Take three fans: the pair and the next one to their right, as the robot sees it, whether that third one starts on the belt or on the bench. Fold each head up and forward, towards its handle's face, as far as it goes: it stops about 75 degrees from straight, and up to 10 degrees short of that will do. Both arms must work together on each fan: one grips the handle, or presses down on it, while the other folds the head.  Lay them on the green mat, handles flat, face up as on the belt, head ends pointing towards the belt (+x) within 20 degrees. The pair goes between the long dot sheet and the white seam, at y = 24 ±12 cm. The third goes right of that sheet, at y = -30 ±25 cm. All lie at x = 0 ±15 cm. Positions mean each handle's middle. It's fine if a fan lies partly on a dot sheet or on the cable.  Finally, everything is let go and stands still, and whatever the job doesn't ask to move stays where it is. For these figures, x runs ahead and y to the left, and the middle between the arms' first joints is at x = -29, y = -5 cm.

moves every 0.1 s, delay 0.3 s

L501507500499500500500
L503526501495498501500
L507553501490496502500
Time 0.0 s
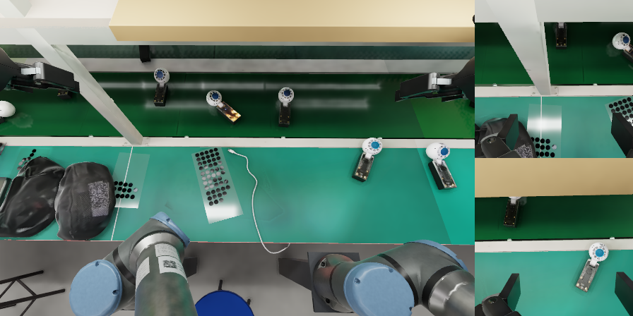C566 R587595324501589546600499498088 L406591328501588547600500500087

L513579500486494505500
L520597495484493508500
L526605487485493512500
L529606478488492516500
L529598468492493519500
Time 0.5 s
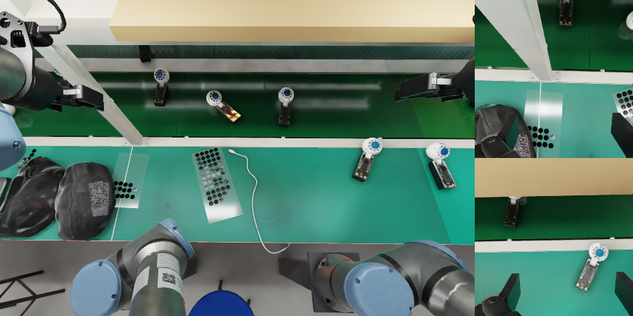C566 R587595324501589546600499498088 L408607328496593537600502504087

L526586461496493521500
L520570457500495521500
L514553459504496519500
L508536466505498514500
L504520478504499508500
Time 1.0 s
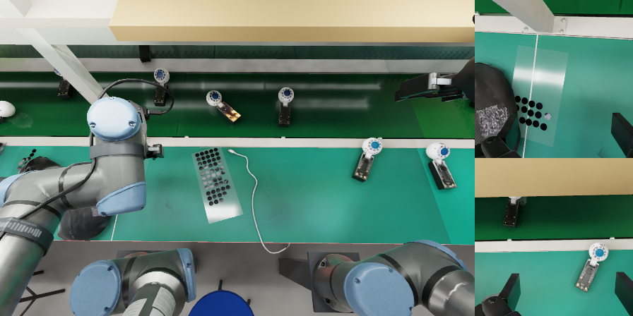C566 R587595324501589546600499498088 L421657315466592519594532514087

L501508491502500504500
L500501498
hold
hold
hold
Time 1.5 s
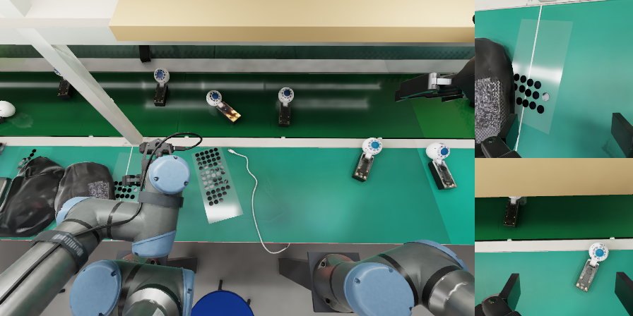C566 R587595324501589546600499498088 L424669304450584522586547518087

L502499505501499499500
L508495517502497497500
L518489536505494495500
L529485554507491493500
L539485568508489491500
L548489579509487489500
L557494586509485487500
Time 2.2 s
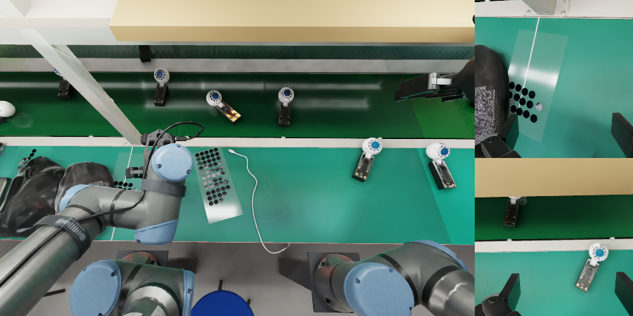C566 R587595324501589546600499498088 L428667312452585523587543524087

L565502588509483487500
L570509586508483487500
L573518580507483487500
L571524572506484488500
L567527561505485489500
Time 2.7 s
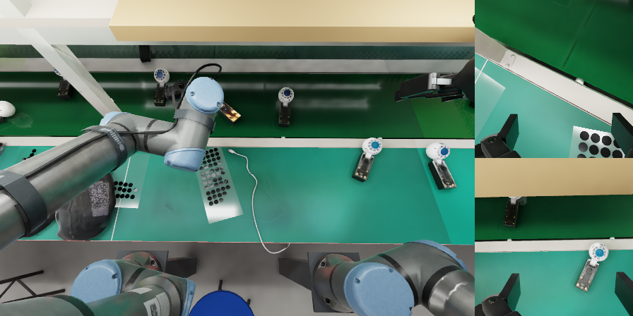C566 R587595324501589546600499498088 L452664349462589526584522549087

L558527548504488491500
L545523535503491493500
L528516521501494496500
L512507508500497498500
L504502501
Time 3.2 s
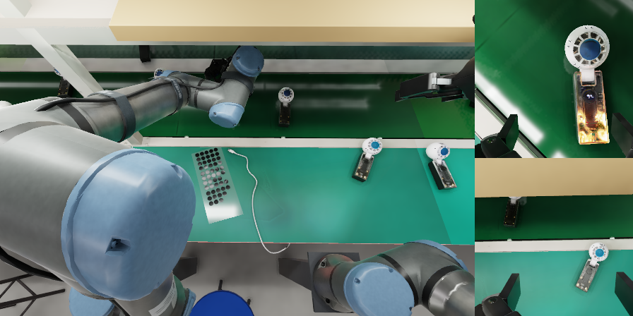C566 R587595324501589546600499498088 L482674379472592526573502569087

hold
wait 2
L500505502501500500495
L499510504501500500495
L498516504500500500491
L497517504499501500495
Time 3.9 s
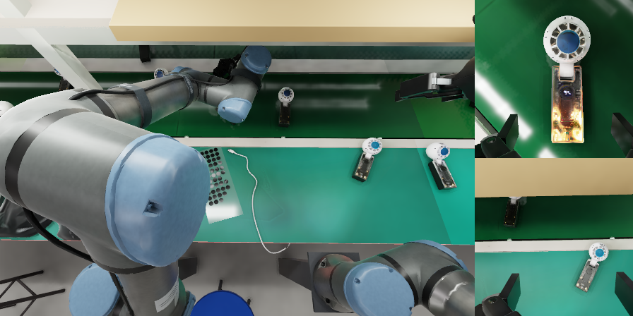C566 R587595324501589546600499498088 L487677382473593526570500571087

L497517504499501500491
L497517504500501500495
L496516504500500500492
L496517504
L496516504500500500495
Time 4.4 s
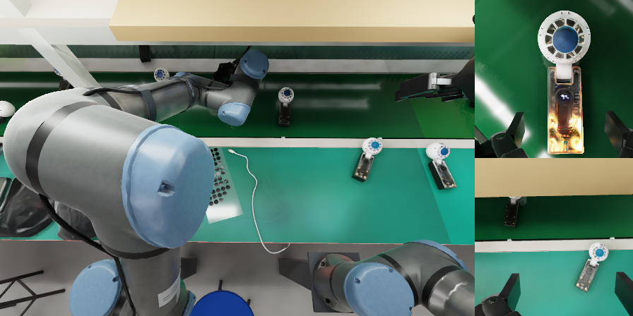C566 R587595324501589545600499498088 L487683384474593526571500571075

L496517504
L495516504
L494516504
L495515504
L495515504
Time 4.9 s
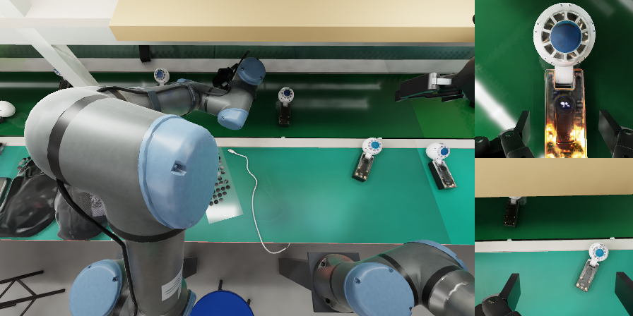C566 R587595324501589545600499498088 L486690386474593527571499571068

L497510502499500500460
L498505501499500500460
L499501500499500500460
L499500501500500501460
L499501500500500501460
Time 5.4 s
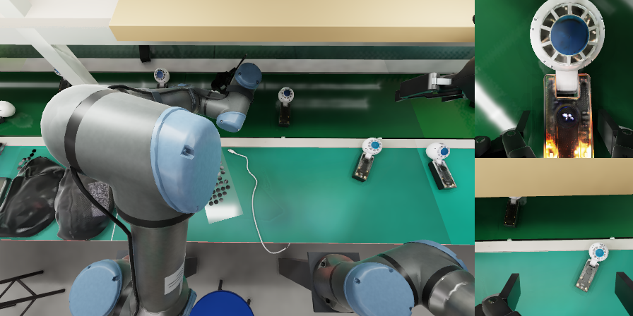C566 R587595324501589545600499498088 L484695388474593527571499571058

L499500500500500500460
L496491499500501500460
L493481498500503500490
L475469493502509501490
L461464489503515501490
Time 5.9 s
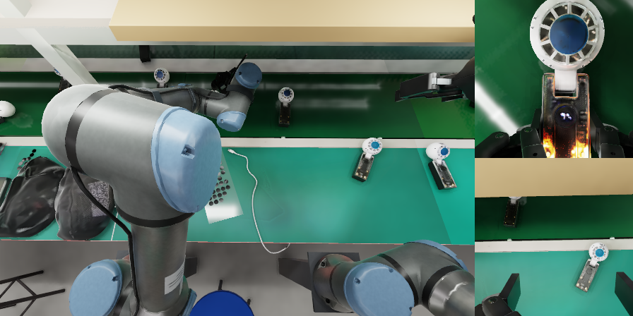C566 R587595324501589545600499498088 L484695388474593526571500571044

L450462486503519501490
L451462487503520501490
L456467488503518501490
L462471490503515501490
L478483494502508501490
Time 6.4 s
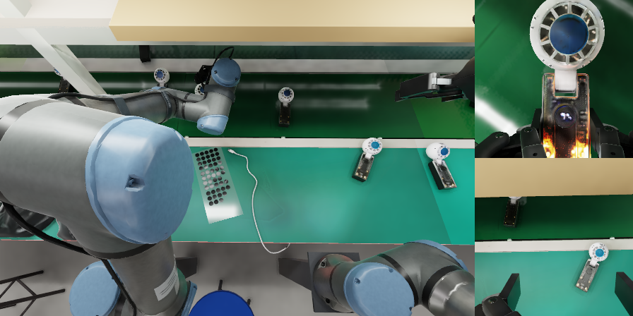C566 R587595324501589545600499498088 L472684384478592532581499558044

L491492498501503501490
hold
hold
hold
hold
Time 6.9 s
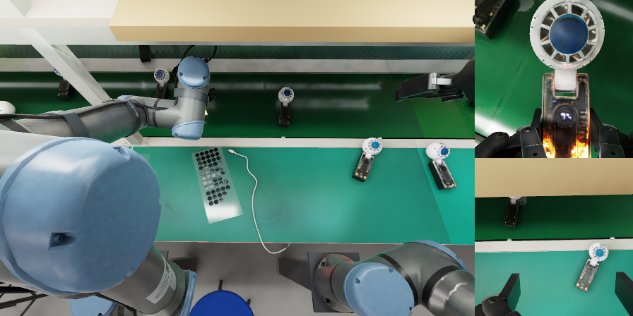C566 R587595324501589545600499498088 L458673380484591539591498541044

L496501499500501500490
L486506493499503500490
L472514485499505499490
L460519477498507499490
L452523468499509499490
L449523460499512499490
L450523453500513499490
L454521448501513499490
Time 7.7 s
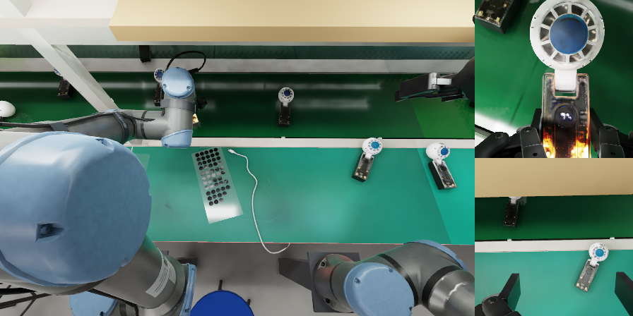C566 R587595324501589545600499498088 L447679374487592538594499535044

L461518445503513500490
L470514444504513500490
L479510448505513501490
L486506453505511502490
L492503462505509502490
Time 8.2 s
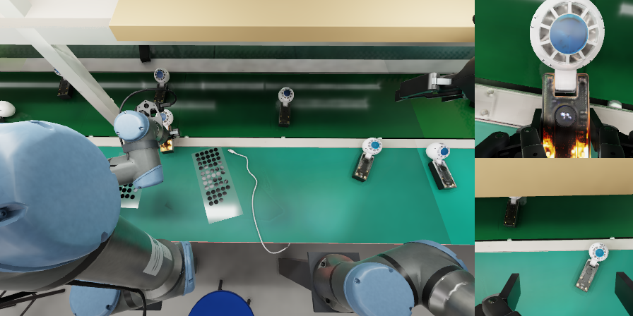C566 R587595324501589545600499498088 L426689351496591541599497515044

L496501471504507502490
L499500483503504501490
L500499493
hold
hold
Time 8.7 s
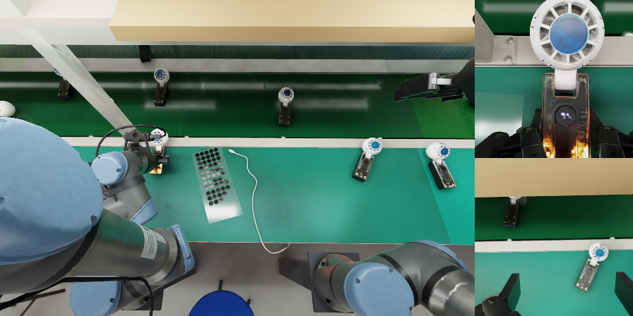C566 R587595324501589545600499498088 L421692332501588547600499500044

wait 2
R491510493500500501500
R474532479500499504500
R461553467501498507500
R466550470501498506500
R483527485501499503500
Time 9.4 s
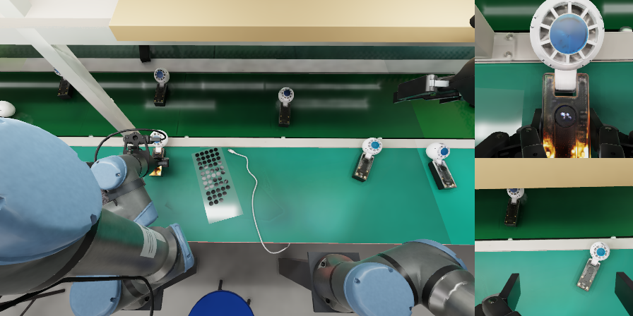C566 R585597323500589545600500499088 L421692331501588548600500499044

R496506497
hold
hold
hold
R492504505499500501500
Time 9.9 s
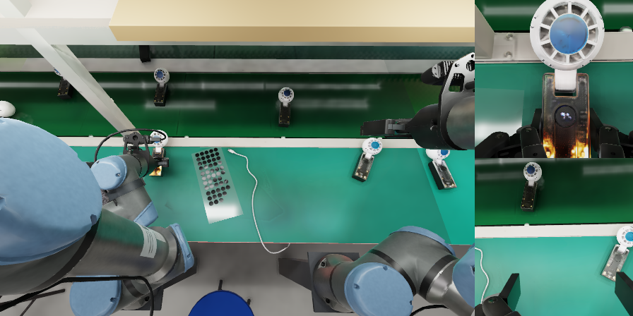C566 R575611314494588546600506501088 L421692331501588548600500499044

R471514517496500501500
R441530530493500502500
R414546536491501501500
R397559530490502501500
R391567518490502499500
R398568504491501498500
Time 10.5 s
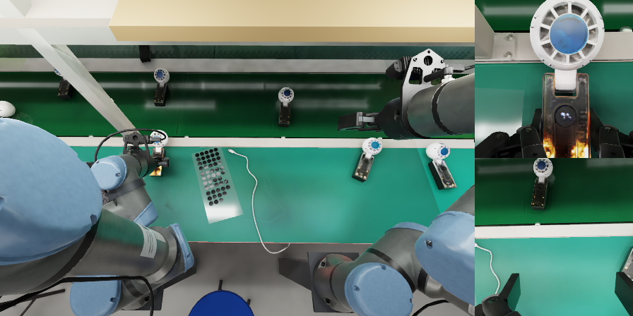C566 R561618321493591541600508500088 L421692331501588548600500499044

R418558495494501497500
R448540493496501498500
R478518496
R495505499
hold
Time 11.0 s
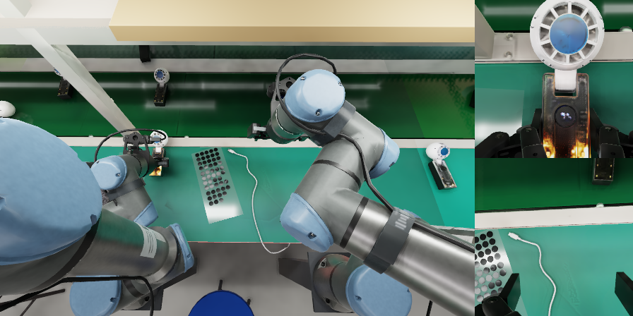C566 R519644327495595529600506497088 L421692331501588548600500499044

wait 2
R496500501
R483501505500500503500
R463501512499501508500
R444502519497501512500
R429504526496501514500
R417508530496501516500
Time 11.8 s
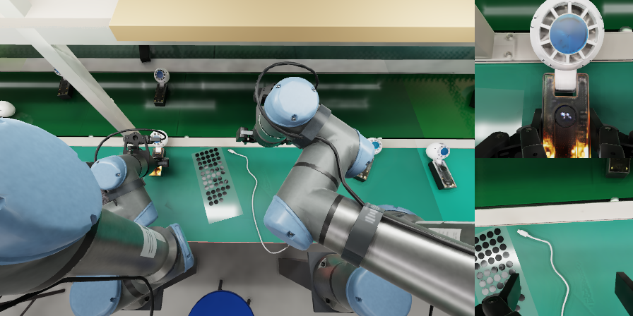C566 R510649327494596528600508496088 L421691331501588548600500499044

R407513534496501519500
R402519536495500521500
R402525536495499521500
R405530535495498521500
R411536532495498521500
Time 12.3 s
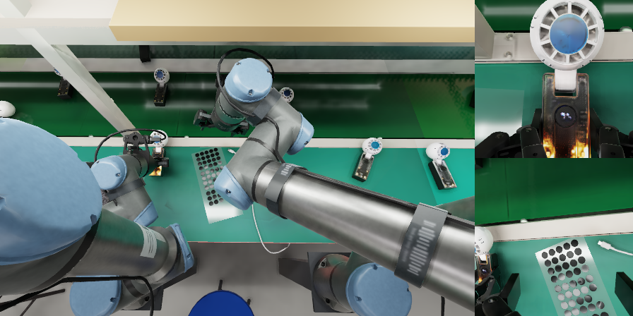C566 R474652340470593522594533494088 L421691331501588548600500499044

R421540529495497520500
R432542524496497519500
R444541519497496517500
R456540513497496514500
R467535509498496511500
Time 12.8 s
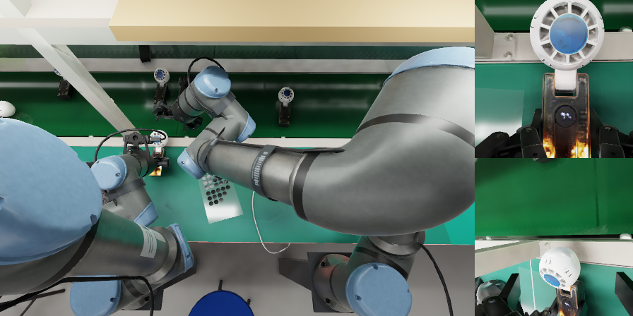C566 R433667354440579514579561493088 L421691331501588548600500499044

R477527506498497509500
R487517504499498506500
R495507502
R499502501
hold
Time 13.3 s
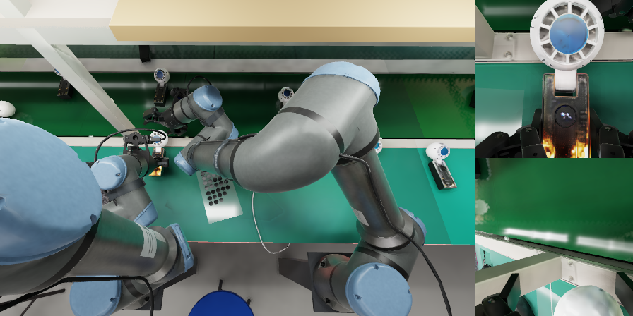C566 R415682359425565507565576495088 L421691331501588548600500499044

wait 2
R496498497
R491496494
R492496494
R496485495
R498475495
R498471490
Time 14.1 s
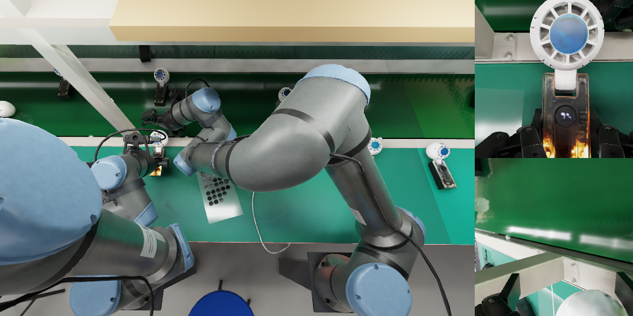C566 R413684359424565507564576495088 L421692331501588548600500499044

R498474488
R499480487
R499484489
R500490491
R500492492
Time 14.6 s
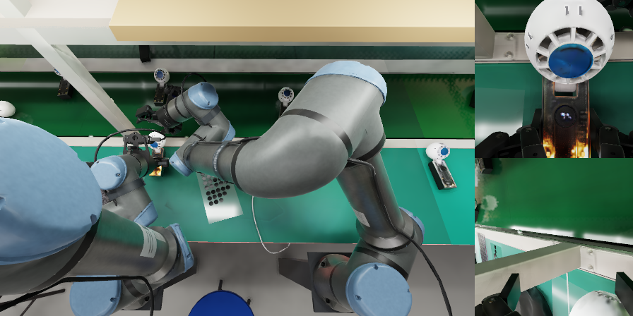C566 R412674356424564507564576495088 L421692331501588548600500499044

R500495495
R499497497
R499498499
R499498499
hold
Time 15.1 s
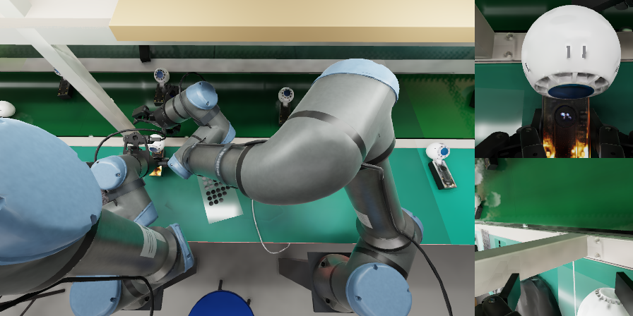C566 R412671353424564507564576495088 L421692331501588548600500499044

hold
R507499501
R528498506500500499500
R559498511501500497500
R589496513501500496500
R613497508501499496500
R629496498
R638497484500499498500
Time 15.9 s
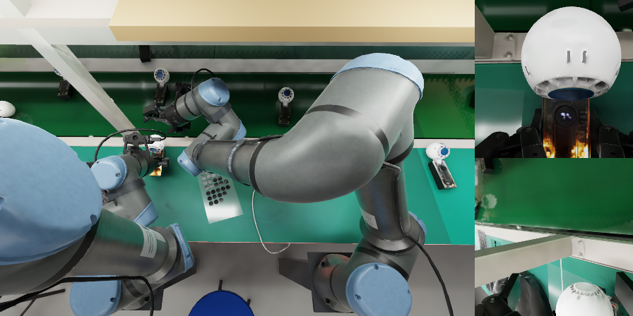C566 R426670354425566507566575495088 L421692331501588548600500499044

R639497469
R634499455
R621500443499500502500
R604501436499501503500
R585502435500501504500
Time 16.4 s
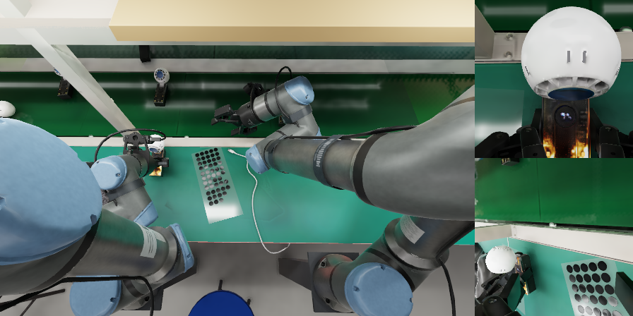C566 R485668348428569506569573496088 L421691331501588548600500499044

R565503440501501503500
R546503452500501503500
R527502470
R512501487
R503501497
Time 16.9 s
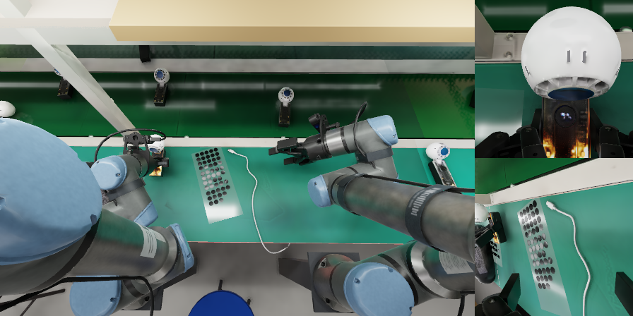C566 R527669321424565506565576495088 L421691331501588548600500499044

hold
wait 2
L500503500493500500490
L500506500486500500490
L500504500488500501524
L500501500496500500524
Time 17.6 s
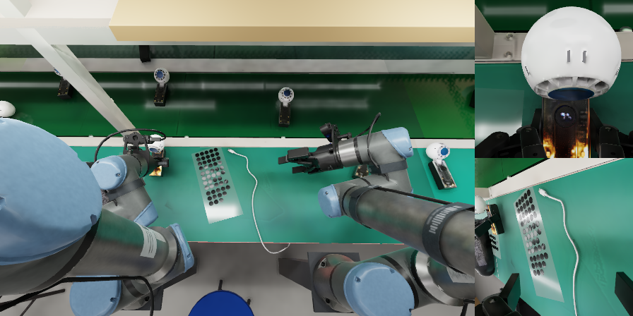C566 R532669315424564506564577495088 L421692331501588547600499499044

L500500499500500500524
L500500500500500500517
L501489496500500500505
L501478492
L509460501500504500500
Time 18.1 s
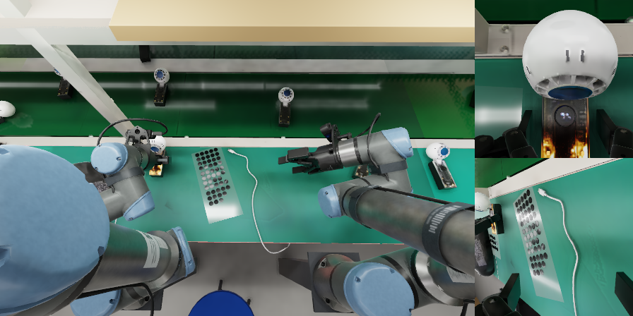C566 R532669315424564506564576494088 L421693331501593537600500499065

L518452512500508500500
L522451521500509500500
L520459519500508500500
L512477512500505500500
L505490505
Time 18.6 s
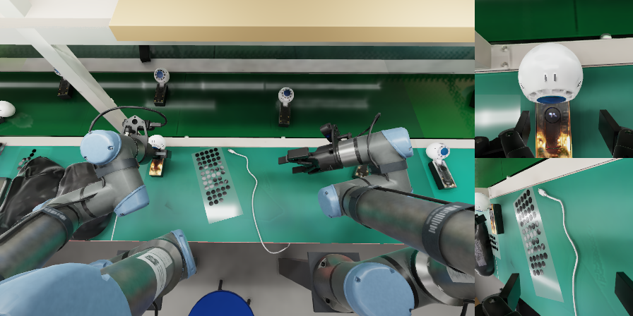C566 R532669315424564506564576494088 L425679333503593537600500493068

hold
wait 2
L505498506
L520494522500502498500
L542490544500504495500
L568489560499506493500
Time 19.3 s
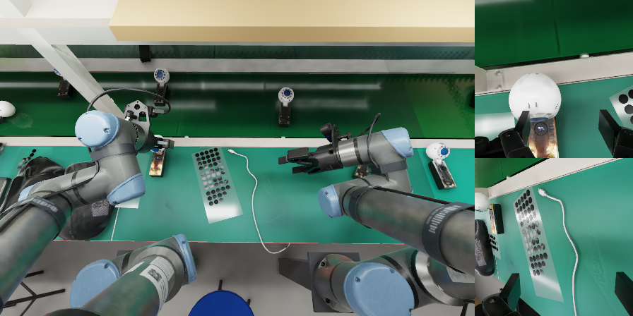C566 R532669315424564506564576494088 L430670337505593537599500487068

L591493566498506492500
L606500561497507493500
L609507549497506493500
L597510533497506494500
L567509518497503496500
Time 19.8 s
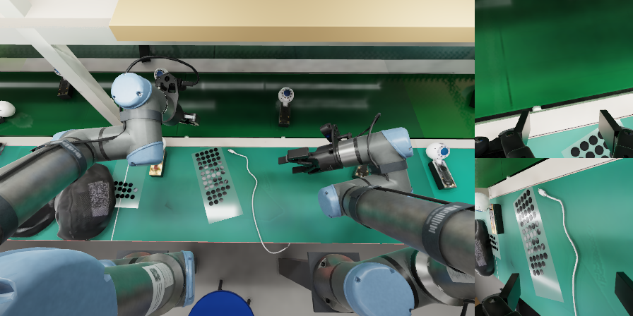C566 R532669315424564506564576494088 L457666360516592535598491480068

L530505507
L507502501
hold
hold
hold
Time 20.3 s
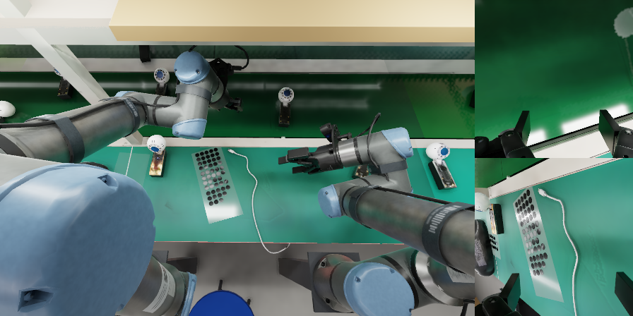C566 R532669315424564506564576494088 L489669372524592531595483475068

L509502504500499501500
L536506514499497504500
L574511525499495508500
L606516525501493510500
L621519516503492510500
L614519502505492508500
L582514496504495505500
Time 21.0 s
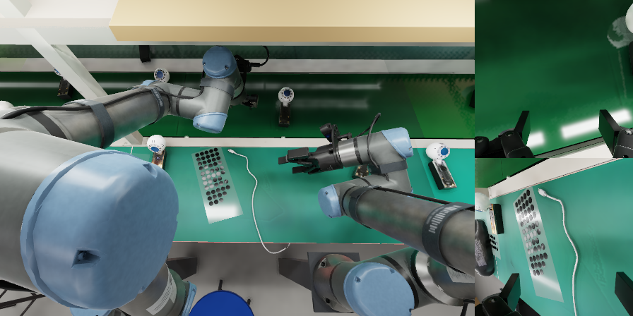C566 R532669315424564506564576494088 L505672378517594531597490479068

L539507495503497502500
L510502499
hold
hold
hold
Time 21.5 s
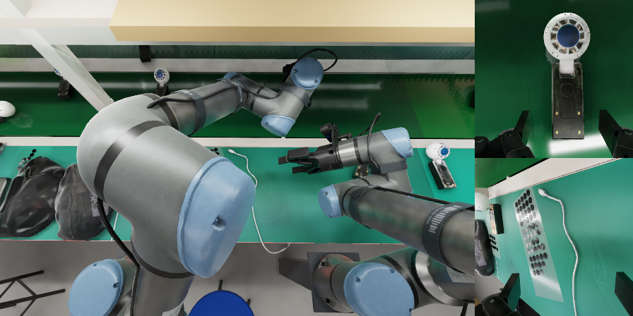C566 R532669315424564506564576494088 L542677379505593537599500487068

L502506502
L503511504
L503515506
L503514506500501500500
L503514506
L503514506
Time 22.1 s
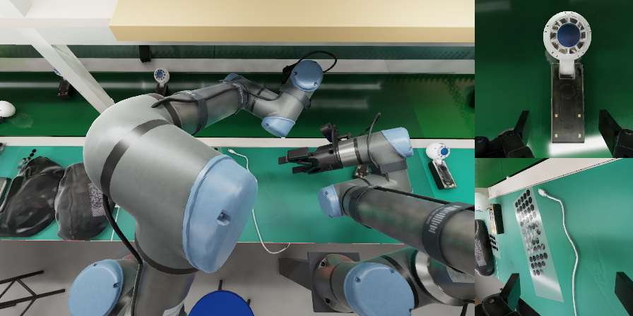C566 R532669315424564506564576494088 L543680380505593537599500488068

L502515507
L502515507
L502515507
L502515507
L501515507
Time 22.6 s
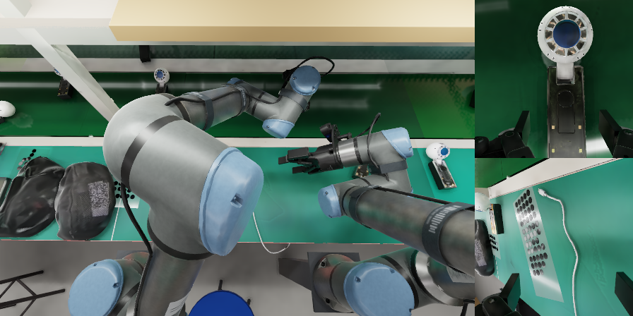C566 R532669315424564506564576494088 L544686383505593537599500487068

L501515507
L501514506
L501513506
L500508504500501500460
L500503503500501500460
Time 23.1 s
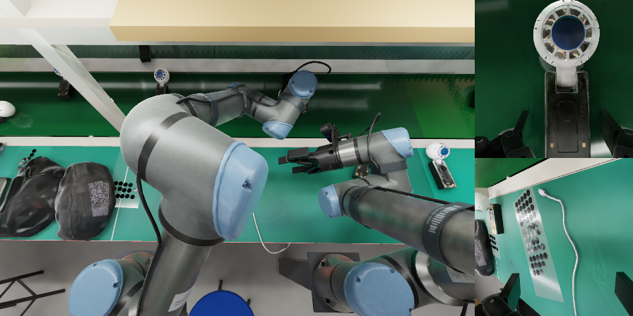C566 R532669315424564506564576495088 L545693385505593537599500487068

L500500501500500500460
L500500500499500500460
L499500500499500500460
L500500500500500500460
L496490498501499500460
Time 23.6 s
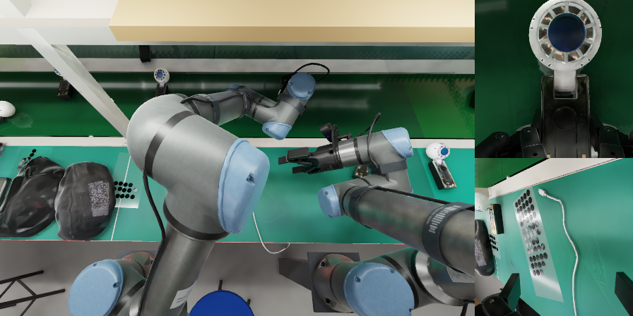C566 R532669315424564506564576495088 L545696387505593537599500486044

L492479496
L477467487502498500490
L464463480504496500490
L454461474505495499490
L454461474506495499490
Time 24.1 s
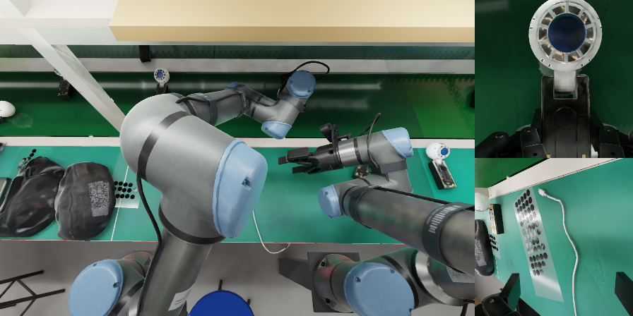C566 R532669315424564506564576495088 L543692385505593537599500487044

L453461475505495499490
L453461474506495500490
L458465477505495499490
L464469480504496499490
L480482489502497500490
